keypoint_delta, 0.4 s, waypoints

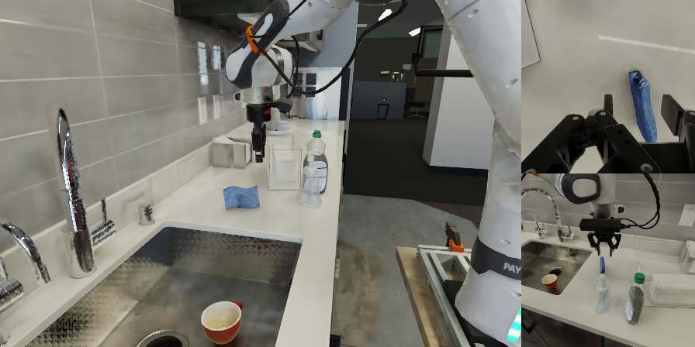R -1 260 986, 3 100 3, -13 3 -99, 51. Camera 427, 0 30 95, 100 0 0

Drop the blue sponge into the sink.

R457524487482502489505498500
